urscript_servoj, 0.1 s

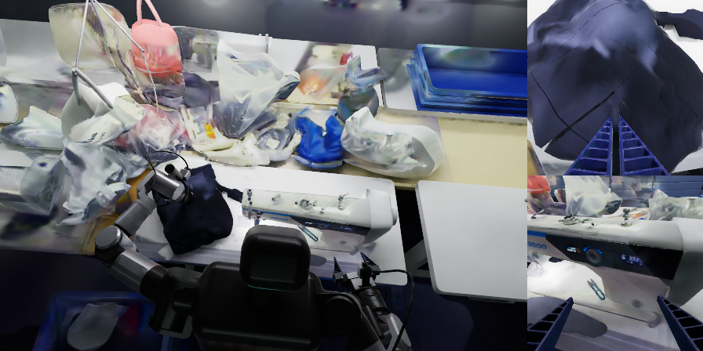R joints 65 -45 -13 -137 5 -16 -46, 243 -314 217, 93 27 -27, 28 -96 -1, 103. L joints -41 70 -33 -90 71 73 76, 448 361 134, 29 -6 -96, -19 -98 0, 10. Camera -154 -4 1401, 52 3 -86, 9 -100 2
servoj([1.1354, -0.7864, -0.2182, -2.3973, 0.0862, -0.2784, -0.8110]) # right
rq_move(0) # right
servoj([-0.7152, 1.2268, -0.5678, -1.5692, 1.2382, 1.2748, 1.3233]) # left
rq_move(231) # left

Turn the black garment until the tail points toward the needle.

servoj([-0.7013, 1.2292, -0.5671, -1.5545, 1.2550, 1.2536, 1.3985]) # left
rq_move(255) # left
